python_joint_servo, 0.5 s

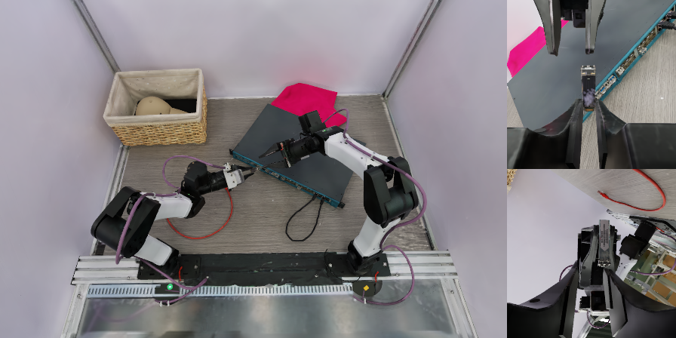R joints 22 99 71 -32 -49 91, 303 -18 175, 1 82 -57, -82 -32 -47, 26. L joints -30 86 24 56 40 30, 284 34 138, 35 -93 -8, -85 -28 -44, 12. Camera -174 6 951, 50 2 -87, -1 -100 -3
right.servo_j([0.377, 1.736, 1.244, -0.562, -0.847, 1.592])
right.gripper.move(0.026)
left.servo_j([-0.521, 1.497, 0.413, 0.983, 0.690, 0.528])
left.gripper.move(0.012)

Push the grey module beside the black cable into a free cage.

right.servo_j([0.377, 1.749, 1.226, -0.553, -0.876, 1.578])
right.gripper.move(0.027)
left.servo_j([-0.521, 1.480, 0.425, 1.003, 0.711, 0.511])
left.gripper.move(0.000)
